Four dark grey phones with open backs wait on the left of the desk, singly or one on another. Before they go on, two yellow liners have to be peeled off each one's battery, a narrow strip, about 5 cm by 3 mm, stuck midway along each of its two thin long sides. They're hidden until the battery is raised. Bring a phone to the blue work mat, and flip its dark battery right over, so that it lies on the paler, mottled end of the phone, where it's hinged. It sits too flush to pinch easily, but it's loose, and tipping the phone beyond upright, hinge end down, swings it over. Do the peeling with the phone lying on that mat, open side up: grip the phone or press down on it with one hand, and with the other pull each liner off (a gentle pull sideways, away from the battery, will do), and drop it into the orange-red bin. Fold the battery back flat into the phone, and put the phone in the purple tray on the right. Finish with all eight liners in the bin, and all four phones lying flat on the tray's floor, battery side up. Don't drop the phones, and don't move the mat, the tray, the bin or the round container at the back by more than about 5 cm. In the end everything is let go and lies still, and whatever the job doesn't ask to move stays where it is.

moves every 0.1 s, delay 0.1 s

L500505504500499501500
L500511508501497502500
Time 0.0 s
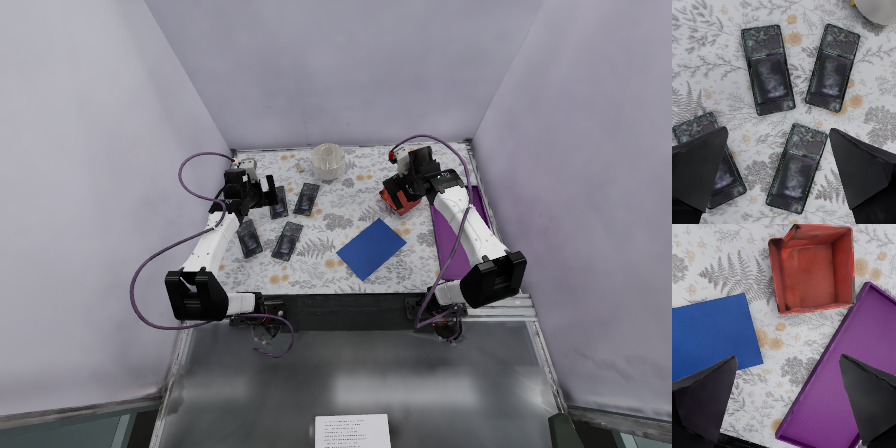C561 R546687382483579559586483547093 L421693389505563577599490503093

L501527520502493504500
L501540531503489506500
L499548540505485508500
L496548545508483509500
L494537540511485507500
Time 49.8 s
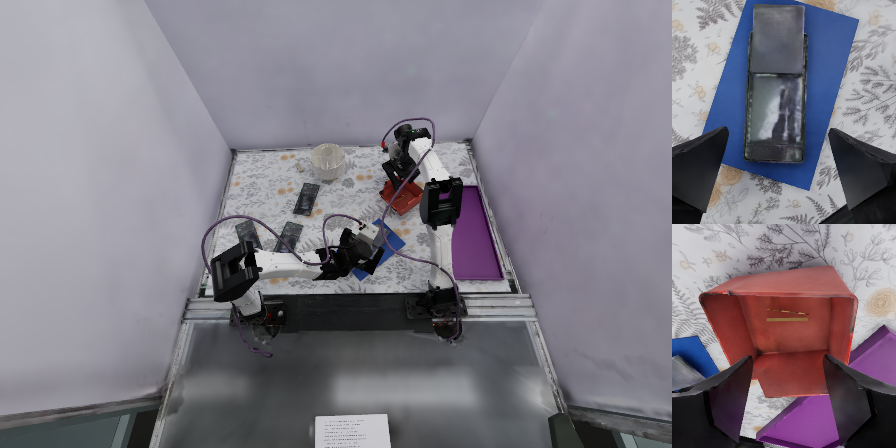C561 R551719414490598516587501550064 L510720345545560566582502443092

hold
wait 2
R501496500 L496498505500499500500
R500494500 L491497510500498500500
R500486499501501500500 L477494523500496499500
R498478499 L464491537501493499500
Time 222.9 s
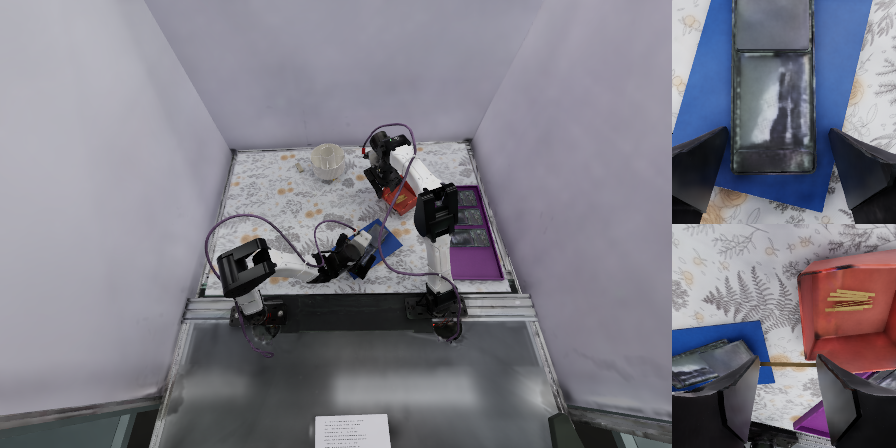C561 R535711402491598519588499548052 L506734346552561560575500434093

R552516522497497501500 L497476503
R535520513497495501500 L498465503
R523519508498495501500 L501453505504499498500
R514512505500495501500 L506448509506499496500
R510511504500496501500 L513444513509499492500
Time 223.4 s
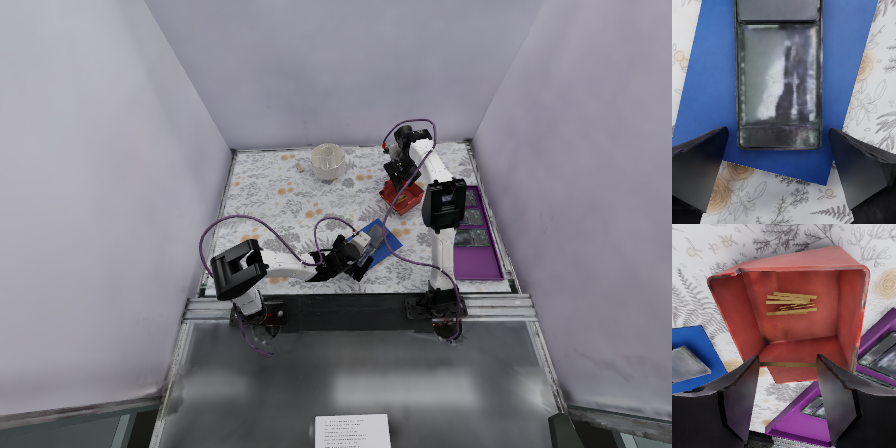C561 R551716410491598517588500547052 L500735342546570555575502434093

R509510502 L520444517511499488500
R508509499 L525446519513499485500
R508508498 L527448520513499484500
R507506497 L529447521514499483500
R508505497 L531446522514499482500
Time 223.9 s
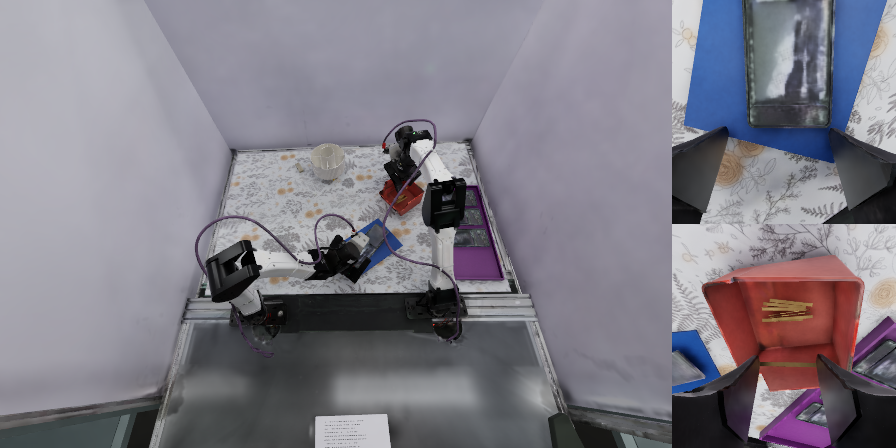C561 R551718411490598518587500548052 L497734341540575552575506434093

R508505497 L532446523514499481500
R507504497 L530449522514499482500
R504502498 L524460518512499485500
L518475514509499489500
L513486509506500492500
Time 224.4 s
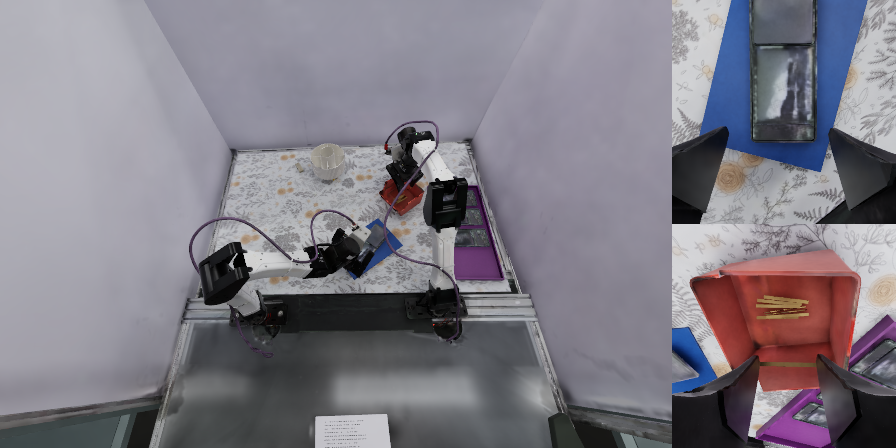C561 R553719411490598516587501549052 L502724344547566558576503435093

L511491506504500494500
L509494504502500495500
L506498502501500497500
L503500500
L501502500
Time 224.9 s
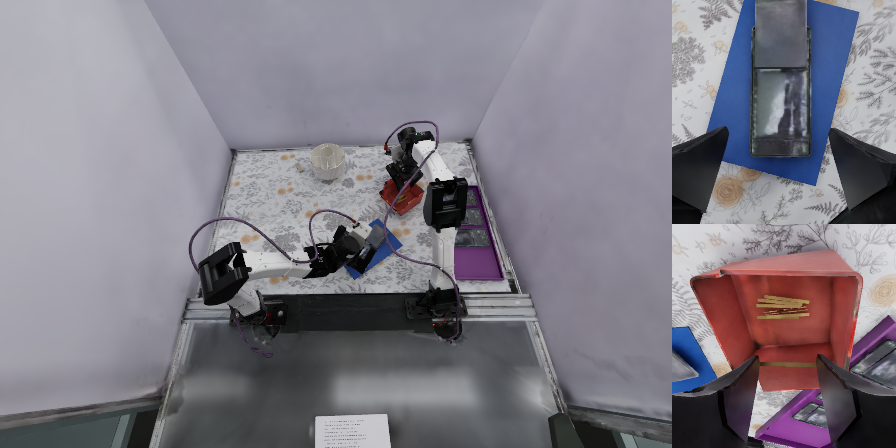C561 R553719411489598516587501549052 L505720346551560561576501435093

L500504499
L499504499
L499505499
L499505499
L499504499
L499503499
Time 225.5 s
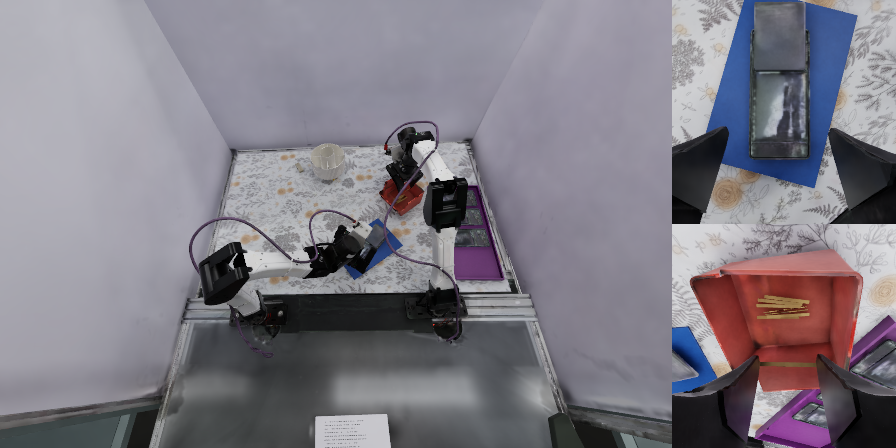C561 R553719411489598516587501549052 L505720346551560561576501435093

L499502499
hold
L499501499
R500499500501500500514
R500499500501500500512
R500499500501500500509 L499501499
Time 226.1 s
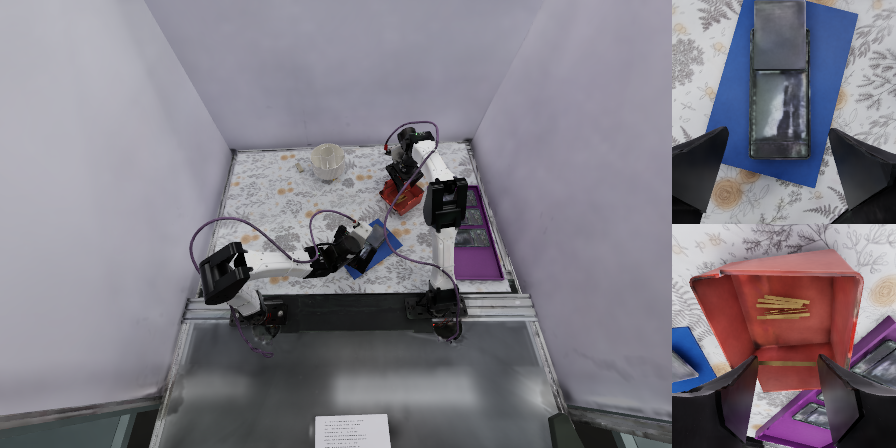C561 R553720411490598515587501549059 L505720346551560561576502435093

R500496502
R500496502
R500496501
R500496501
R500496500
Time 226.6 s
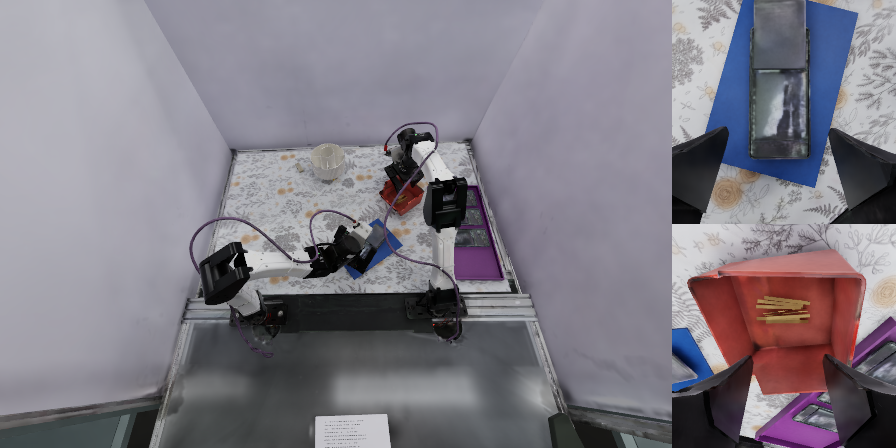C561 R553720411490598516587501549064 L505721346551561561576502435093

R501496500
R501496500
R500498500
hold
hold
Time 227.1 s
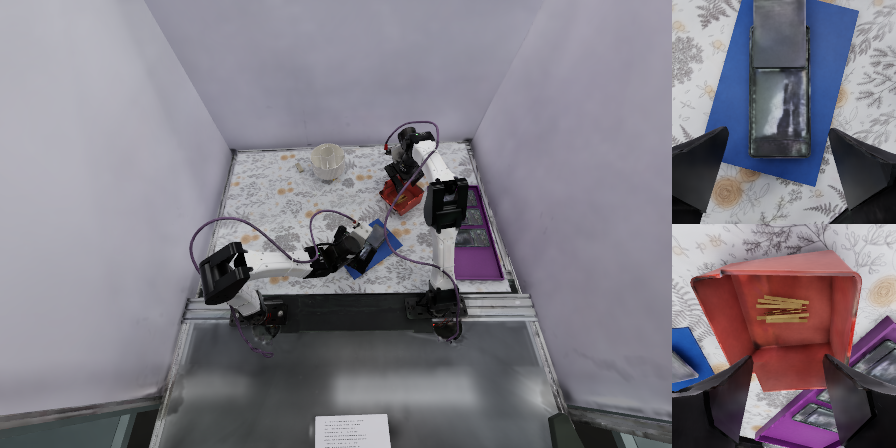C561 R553719411489598517587501549064 L505721346551561561576502435093

hold
R501498500 L495499504500499500500
R500495500 L489497507499497500500
R500487499499501500500 L472494518499493500500
R499479498500502500500 L457490525498489500500
R494475493502508499500 L441485533498486500500
R490477485503514499500 L430487536497484502500
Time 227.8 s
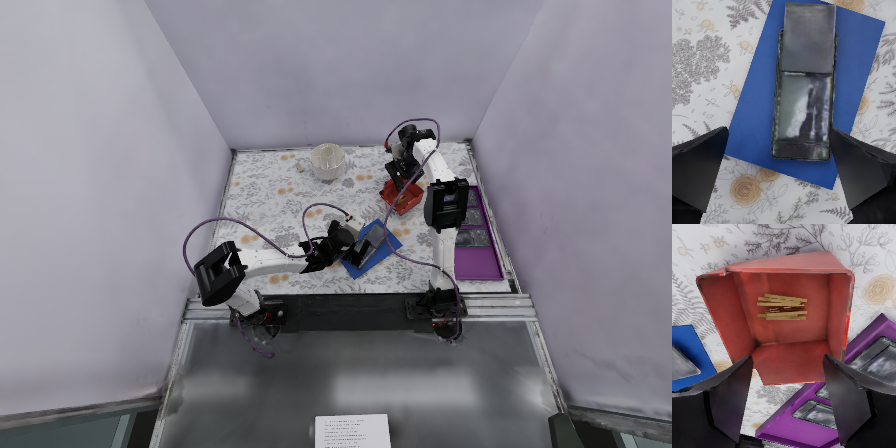C561 R553716411489598518587500549064 L497718353546561564581500442093

R483481473505525499500 L425491536495483504500
R476485466509533499500 L424496534494484505500
R471490466512540498530 L425497532493485506500
R470493470515545498530 L427494532493486505500
R468499471516547498521 L438490529495488504500
